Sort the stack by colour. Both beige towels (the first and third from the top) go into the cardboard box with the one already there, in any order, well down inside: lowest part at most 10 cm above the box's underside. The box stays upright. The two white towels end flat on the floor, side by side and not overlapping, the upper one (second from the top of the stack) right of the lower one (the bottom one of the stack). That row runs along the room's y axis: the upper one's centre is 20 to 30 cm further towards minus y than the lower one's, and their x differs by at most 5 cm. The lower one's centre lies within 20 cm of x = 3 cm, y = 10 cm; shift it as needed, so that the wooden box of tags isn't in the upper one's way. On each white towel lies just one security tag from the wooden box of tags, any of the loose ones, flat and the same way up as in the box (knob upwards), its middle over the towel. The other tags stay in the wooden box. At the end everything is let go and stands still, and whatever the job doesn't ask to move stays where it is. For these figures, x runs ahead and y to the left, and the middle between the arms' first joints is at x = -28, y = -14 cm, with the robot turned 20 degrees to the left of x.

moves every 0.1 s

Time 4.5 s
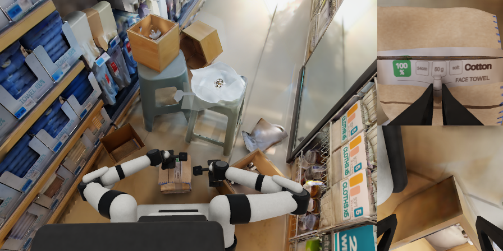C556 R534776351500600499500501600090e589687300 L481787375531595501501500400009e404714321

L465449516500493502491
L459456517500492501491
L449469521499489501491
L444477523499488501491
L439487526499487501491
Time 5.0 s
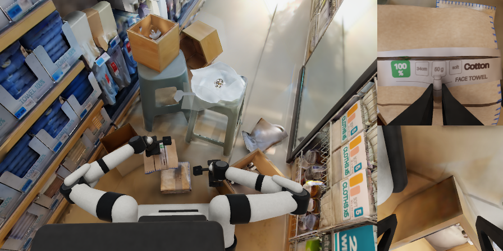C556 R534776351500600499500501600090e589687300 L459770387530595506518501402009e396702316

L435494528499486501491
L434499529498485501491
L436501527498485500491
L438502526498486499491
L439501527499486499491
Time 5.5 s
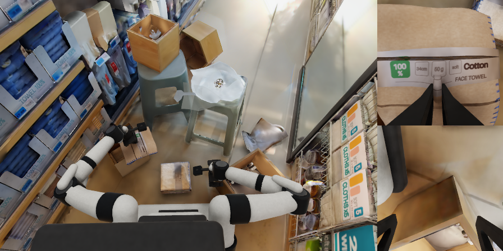C556 R534776351500600499500501600090e589687300 L426768403526595513543501410009e393700314

L446501525499488500491
L456501522499490500491
L471500517499493499491
L476499515500494499491
L486497511500496499491
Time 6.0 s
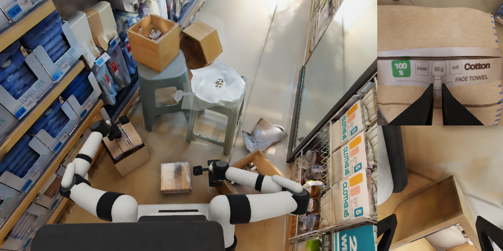C556 R534776351500600499500501600090e589687300 L405770412523596516558500418009e396702317

L492496507
L499496504
L501496502
L502496501
L502495501
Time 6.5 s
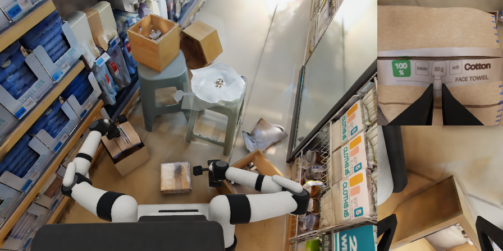C556 R534776351500600499500501600090e589687300 L403770413523596517558500419009e397702318

L502495501
L502496501
L501497501
hold
hold
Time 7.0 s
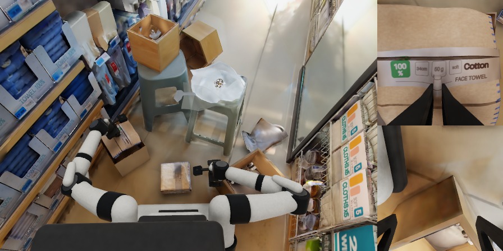C556 R534776351500600499500501600090e589687300 L404769413524596516558500419009e397702318

hold
hold
hold
hold
hold
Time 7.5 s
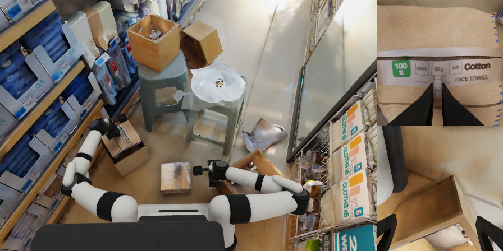C556 R534776351500600499500501600090e589687300 L404769413524596517558500419009e397702318

hold
hold
hold
hold
R494502502500500500460 L500503500
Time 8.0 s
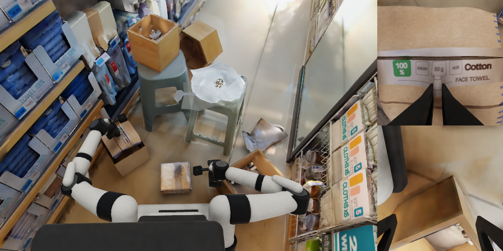C556 R534777351500600499501501600082e588688301 L404769414524596517558500418009e397702319

R489504504500500501460 L500505500
R474510509500499502460 L500513499
R464515514500499503478 L498521498
R449522518501498505494e476533540 L498533498
R443526521501498505500e469537541 L499541497
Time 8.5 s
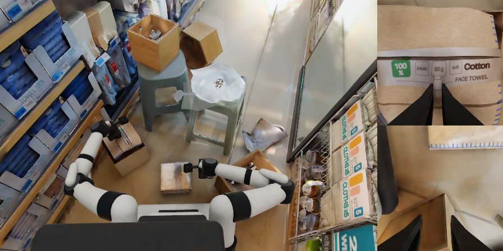C556 R519783358496600500500500600032e581699313 L404776414524596517557500418009e398706319

R440530519500497505500 L500547497
R438533517500497505500 L500550498
R443536519501498505500 L500553498
R444536519501498505500 L502554497
R451533516501498504500 L503552497
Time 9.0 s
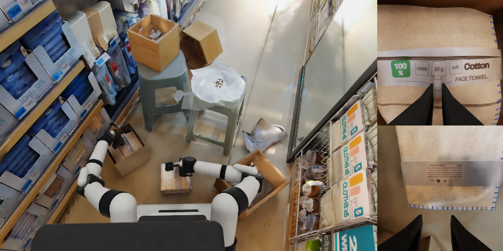C556 R493801367490600499497501600032e564718326 L403800414524596517558500418009e405717323

R455529512501498504500 L503550498
R468519509501499503500 L503542498
R480512506 L506535498
R490505504 L506522500
R496501504 L506515500
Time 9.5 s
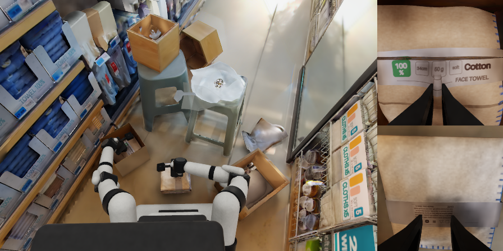C556 R482809370488599499496501600032e553726329 L403816414524596517558500419009e415725329

R498500503 L503508499
R498500503 L501505497
R498500502 L500504497
R498500502 L499503498
L498503497
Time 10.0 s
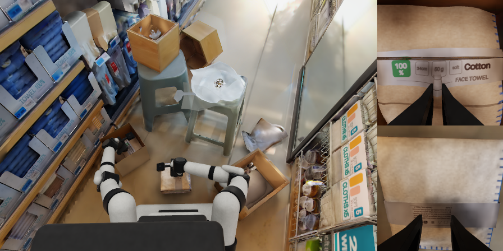C556 R482809370487599499496500600032e553726329 L404817414524596517558500418009e417725329

L499502498
L499501499
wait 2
R500505501500499501500 L499501499500499500521
R500510502 L499500499500499500521
R502514501 L500493500500500500519
R500515501 L497486501500500501506
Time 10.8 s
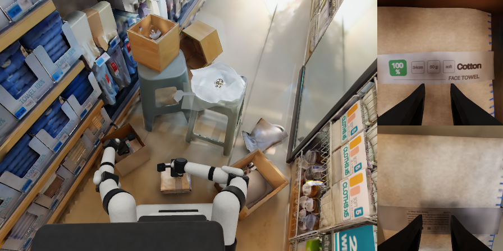C556 R482813371487599500495500600032e552728329 L406817413525595516557498418029e415724328

R499512501 L495467502
R499509500 L494450504
R499506500500499500469 L492435504
R499505500500499500469 L489429502
R500503499500500500483 L492435500
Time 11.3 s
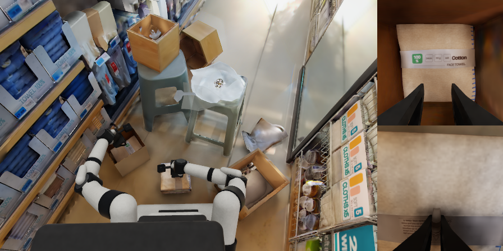C556 R482817372486599500494500600009e551730328 L405790414524595518558500418031e402712322

R500502499500500500492 L495444499
R500501499500500500492 L497463498
R500500499499500500492 L499477497
L500493495
L501499496
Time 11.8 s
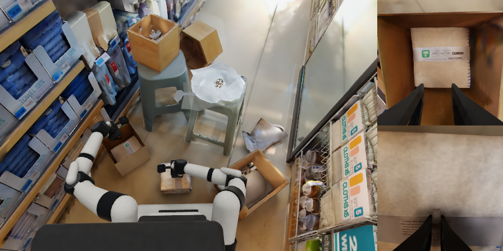C556 R482817372486599500494499600009e551730328 L404775415524595518558502418031e398703320

L501502497
L501502497
L501502497
L501502497
L501502498
L500501498
hold
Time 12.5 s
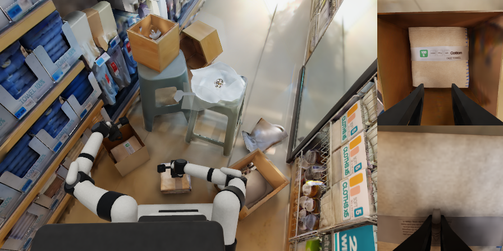C556 R482817372486599500494499600009e551730328 L404776414524596517558500418031e398703320

hold
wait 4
R500497500
R500493500
R500481499
R500471499
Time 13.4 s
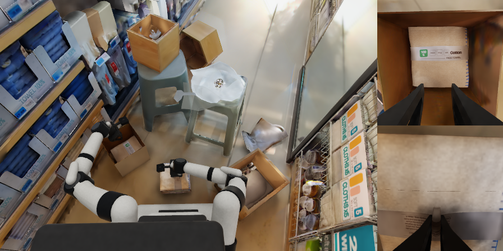C556 R480812371485599499494500600009e552727329 L404776414524596517558500418031e398703320

R501458501
R505453501
R507442501501497499492 L506501497500501500500
R510436499501494499492 L512502494500502500500
R519439499502491499492 L527506486501506500500
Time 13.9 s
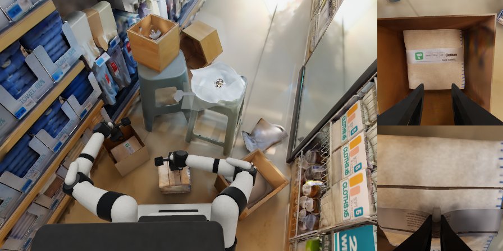C556 R482786370485599498487500599009e559712331 L409776412525595516555500417031e397703319

R524446496502489499492 L537510480501509500500
R531457493501485499492 L549516472500511500500
R533464492501481499492 L552518470500512501500
R540476490501478499492 L555520469500513500500
R544485487501476498492 L555522470501512500500
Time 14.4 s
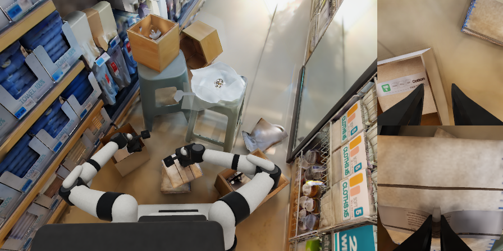C556 R496768366486599494454499589009e574692322 L435784397528595510536500407031e395705315

R547493487500476498492 L554526471501511500500
R545496488501475499492 L555530471501512500500
R544499488501475499492 L557533473501513500500
R545500488501475499492 L559534473501513499500
R545500488501475499492 L557535475501512499500
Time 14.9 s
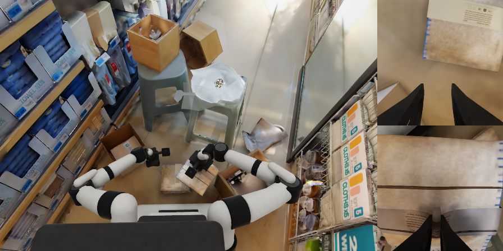C556 R516767358490599488417499556009e584683308 L461800382529596504516499401031e400714317

R545500488501476499492 L557536474501512499500
R542499489501476499492 L552532478501510499500
R541500489500476499492 L544529481501508499500
R535501490500479500492 L530520490501506500500
R531501491501482501492 L520513494501504500500
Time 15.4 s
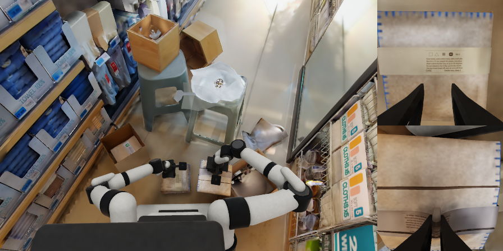C556 R536767352498599486401500516009e587680301 L481814370530596499501498400031e409726320

R523500492500485501492 L510505500
R519500494500488501492 L504501503
R511500496500493501492 L501500504
R508501497500496501492 L501500504
R503501498 L501500504
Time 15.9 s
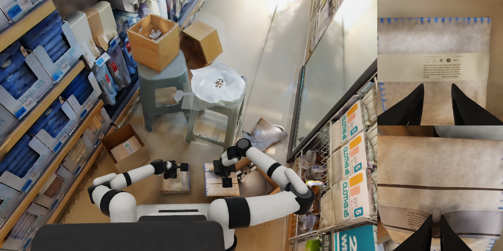C556 R544767350500599486400500499009e588679299 L483815370530595499500499400031e410727320

R501500499 L501500504
L501500503
L501500502
hold
hold
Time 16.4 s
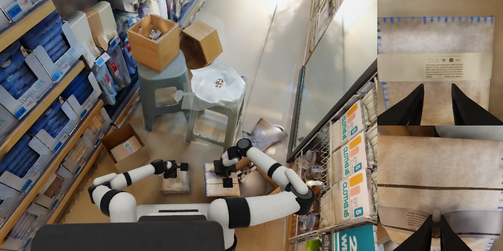C556 R544767350500599486400500499009e588679299 L483815371529596500500500400031e410727321

hold
hold
hold
hold
hold
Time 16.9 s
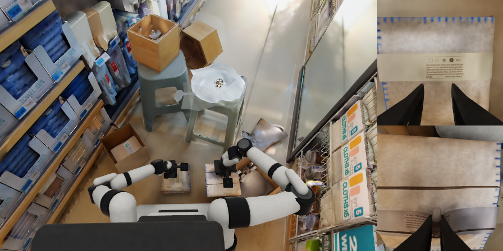C556 R544767350500599486400500499009e588679299 L483815371529596500500500400031e411727321

hold
hold
L501506501
L501511501
L501516500
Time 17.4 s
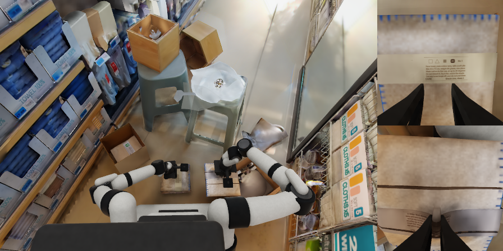C556 R544767350500599486400499499009e588679299 L483818371529596500500500400031e412728321

L502517500
L502513501
L502509501
L502505502500500499468
L501505501500500499468
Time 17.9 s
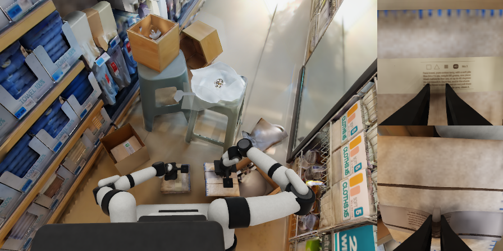C556 R544767350500599486400499499009e588679299 L483824371529596499500500400013e414731320

L501502500500500500482
L500502499500500500491
L500502499500500500491
L500501499500500500491
hold
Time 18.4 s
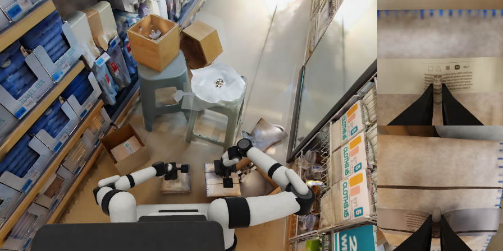C556 R544767350500599486400499499009e588679299 L483824371529596500500500400009e414731320

hold
hold
hold
hold
hold
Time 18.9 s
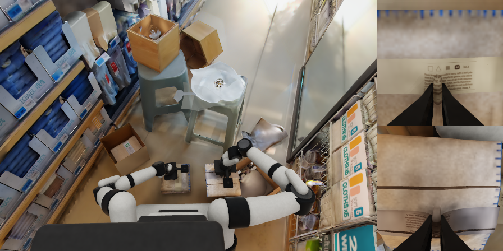C556 R544767350500599486400499499009e588679299 L483824371529596500500500400009e414731320

L501497499
L500493499
L500481500
L500470500
L497457502
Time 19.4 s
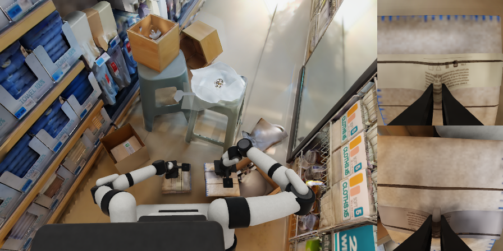C556 R544767350500599486400499499009e588679299 L485816372531595501500501400009e412727321

L495451501
L493441502
L490434503500499501491
L482434507500497501491
L476437513500495501491
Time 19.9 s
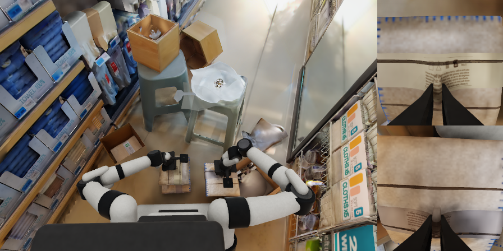C556 R544767350500599486400499499009e588679299 L482787373531595500501500400009e404712321

L464448517500492502491
L458456519500491501491
L448469523499488501491
L443477526499487501491
L439487528499487501491
